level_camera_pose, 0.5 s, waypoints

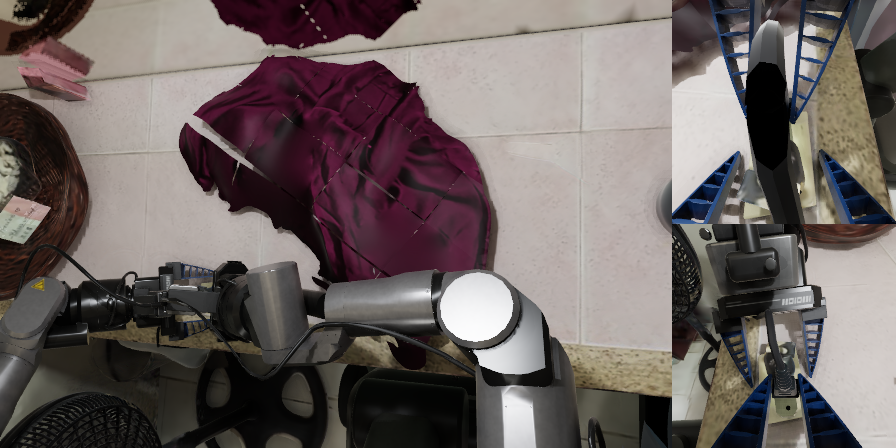R -505 802 -41, -76 64 4, 6 1 100, 24. L -537 856 -47, 79 62 7, 9 0 -100, 74. Camera 866, -34 94 9, 94 34 0
R374700240424564504506501600024 L366714238579562507509500400074

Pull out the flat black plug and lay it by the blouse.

R374700240423564505506499600000 L356693237578562508510500401076
